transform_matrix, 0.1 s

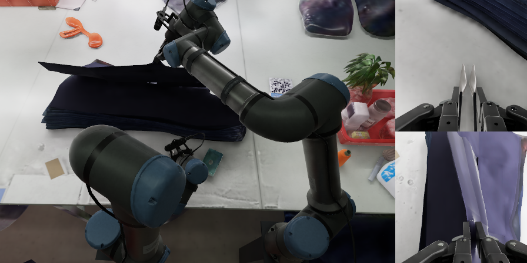R 637 215 313, -4 61 -79, 99 -8 -10, 9. L 336 139 40, 54 36 -76, 55 -83 0, 21. Camera -110 28 1009, 51 1 -86, 4 -100 1
right matrix: 0.123 0.992 -0.036 0.637 0.789 -0.076 0.610 0.215 0.602 -0.103 -0.792 0.313; gripper: 0.009
left matrix: 0.639 0.550 0.537 0.336 0.420 -0.835 0.356 0.139 0.645 -0.002 -0.765 0.040; gripper: 0.021

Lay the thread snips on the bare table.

right matrix: 0.123 0.992 -0.036 0.637 0.789 -0.076 0.610 0.214 0.602 -0.103 -0.792 0.313; gripper: 0.000
left matrix: 0.639 0.552 0.535 0.334 0.425 -0.834 0.353 0.141 0.641 0.002 -0.768 0.021; gripper: 0.004
